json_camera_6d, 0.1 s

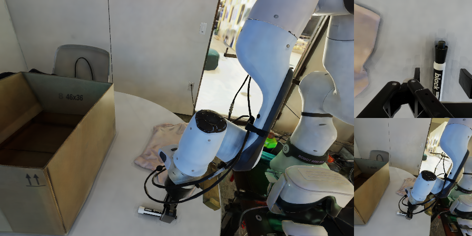R -34 279 527, -31 80 51, -13 50 -86, 56. Camera 551, 14 -84 -52
{"arm": {"position": [-0.034, 0.279, 0.527], "rotation": [0.943, 0.330, 0.049, -0.129, 0.496, -0.859], "gripper": 0.056}}

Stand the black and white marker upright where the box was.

{"arm": {"position": [-0.041, 0.293, 0.535], "rotation": [0.942, 0.332, 0.053, -0.128, 0.502, -0.856], "gripper": 0.056}}
